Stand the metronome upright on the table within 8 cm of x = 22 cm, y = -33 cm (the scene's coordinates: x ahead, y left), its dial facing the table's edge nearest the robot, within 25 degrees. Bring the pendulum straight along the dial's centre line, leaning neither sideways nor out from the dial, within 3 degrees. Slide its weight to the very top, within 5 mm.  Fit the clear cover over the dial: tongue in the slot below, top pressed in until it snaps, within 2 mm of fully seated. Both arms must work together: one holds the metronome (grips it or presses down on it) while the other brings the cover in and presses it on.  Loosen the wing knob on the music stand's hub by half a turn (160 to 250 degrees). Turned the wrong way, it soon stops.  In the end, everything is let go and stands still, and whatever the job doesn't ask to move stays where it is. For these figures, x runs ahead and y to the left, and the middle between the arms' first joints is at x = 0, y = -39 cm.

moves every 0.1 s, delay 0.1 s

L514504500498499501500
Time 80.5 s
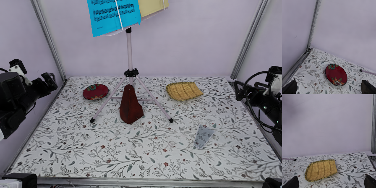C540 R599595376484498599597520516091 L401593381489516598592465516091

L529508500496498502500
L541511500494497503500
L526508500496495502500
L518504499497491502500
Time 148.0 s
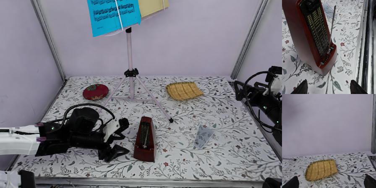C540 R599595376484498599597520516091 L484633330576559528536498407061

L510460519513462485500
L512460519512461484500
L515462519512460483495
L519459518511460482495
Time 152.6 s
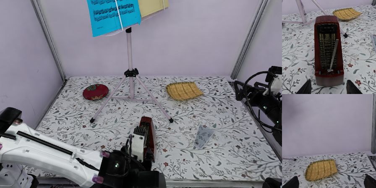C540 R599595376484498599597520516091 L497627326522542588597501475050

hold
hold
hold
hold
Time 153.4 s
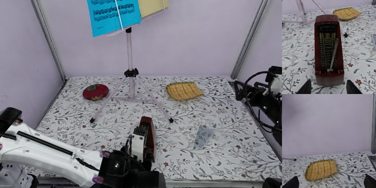C540 R599595376484498599597520516091 L497627326522542588597501475050

hold
hold
hold
hold
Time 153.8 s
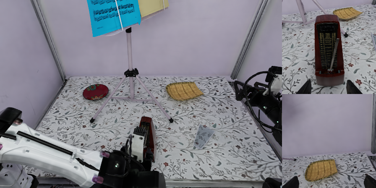C540 R599595376484498599597520516091 L497627326522542588597502475050

hold
hold
hold
hold
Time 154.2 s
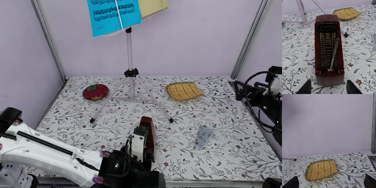C540 R599595376484498599597520516091 L497627326522542588597502475050

hold
hold
hold
hold
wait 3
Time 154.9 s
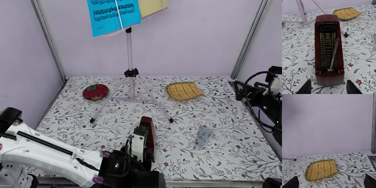C540 R599595376484498599597520516091 L497627326522542588597502475050

hold
hold
hold
hold
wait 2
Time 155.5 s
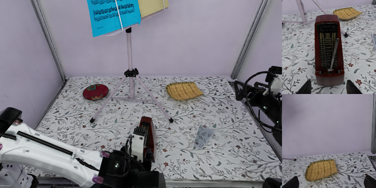C540 R599595376484498599597520516091 L497627326522542588597502475050

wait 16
L502514505500499499495
L504526510500498498495
L505535513500498498492
L505535512499499498493
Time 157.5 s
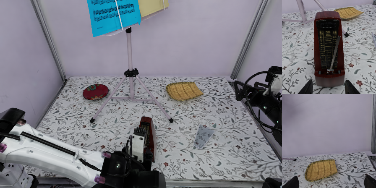C540 R599595376484498599597520516091 L497633328520542588597502477044

L507526511499500496492
L509518510499500495495
L509515509499500495500
L508515508499501497500
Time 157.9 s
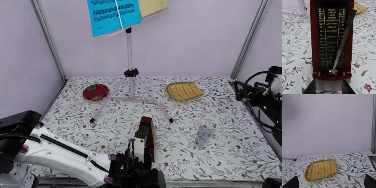C540 R599595376484498599597520516091 L498639331520542589598500478037

L506513505
L505510506
L505508506
L505508508
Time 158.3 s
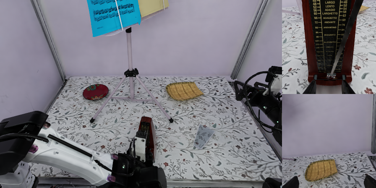C540 R599595376484498599597520516091 L499641334520542589598499478037

L504509508
L504508506
L503507503
L503506501
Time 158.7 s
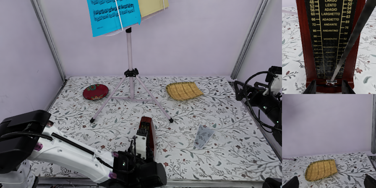C540 R599595376484498599597520516091 L500642336520542589598499478037

L502505500
L501506500
L501505500
L501503500
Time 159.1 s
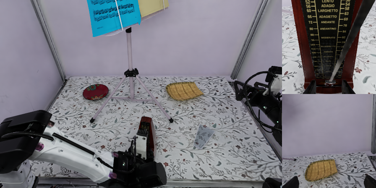C540 R599595376484498599597520516091 L500643336521542588597499477037

hold
hold
hold
hold
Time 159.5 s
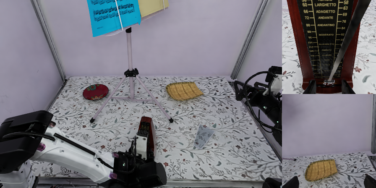C540 R599595376484498599597520516091 L500644336522543588597498477037

hold
hold
hold
hold
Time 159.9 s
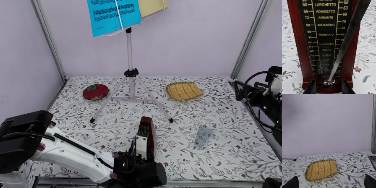C540 R599595376484498599597520516091 L500644336522543588597498477037

hold
hold
hold
hold
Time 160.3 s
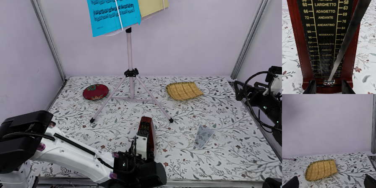C540 R599595376484498599597520516091 L500644336522543588597498477037

hold
hold
hold
hold
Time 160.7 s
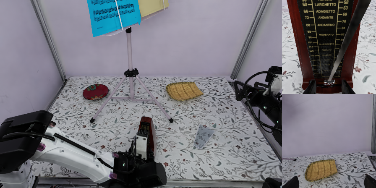C540 R599595376484498599597520516091 L500644336522543588597498477037

hold
hold
hold
hold
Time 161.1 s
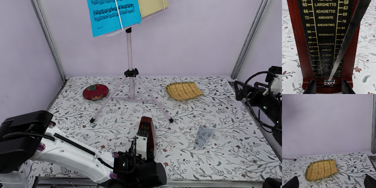C540 R599595376484498599597520516091 L500644336522543588597498477037

hold
hold
hold
hold
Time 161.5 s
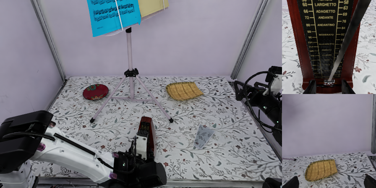C540 R599595376484498599597520516091 L500644336522543588597498477037

hold
hold
hold
hold
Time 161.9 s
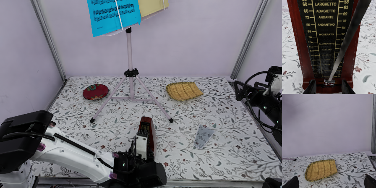C540 R599595376484498599597520516091 L500644336522543588597498477037

hold
hold
hold
hold
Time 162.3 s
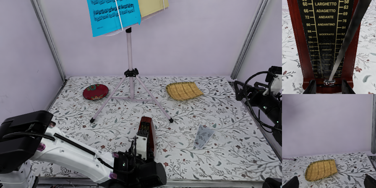C540 R599595376484498599597520516091 L500644336521543588597498477037

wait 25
L500500500500500500495
L500500500500500500495
L500500500500500500494
L500500500500500500494
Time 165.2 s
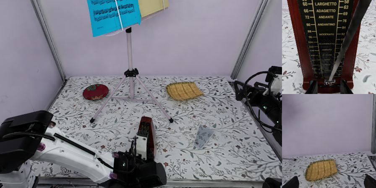C540 R599595376484498599597520516091 L500644336521543588597498477031

L500500500500500500494
L500500500500500500494
L500500500500500500494
L500500500500500500494
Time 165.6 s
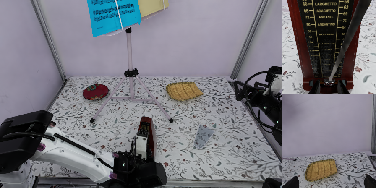C540 R599595376484498599597520516091 L500644336521543588597498477023

L500500500500500500494
L500500500500500500494
L500500500500500500494
L500500500500500500494
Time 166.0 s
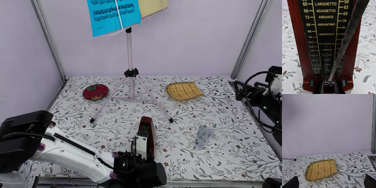C540 R599595376484498599597520516091 L500644336521543588597498477015

L500500500500500500494
L500500500500500500495
L500500500500500500495
L500490501498500500507
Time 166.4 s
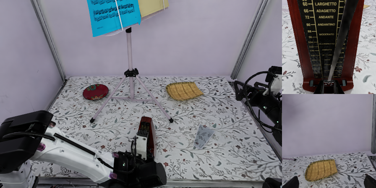C540 R599595376484498599597520516091 L500644336521543588597498477015

L500480502497500500500
L499471503495500501500
L500462504494500500500
L500458506494499499500
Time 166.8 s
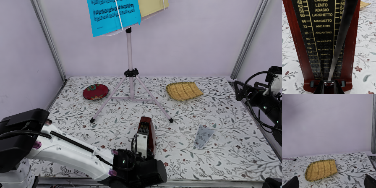C540 R599595376484498599597520516091 L500640336521546586597500476015

L500458507494499499500
L499460508494499499500
L498461509494499499500
L498461510494499499500
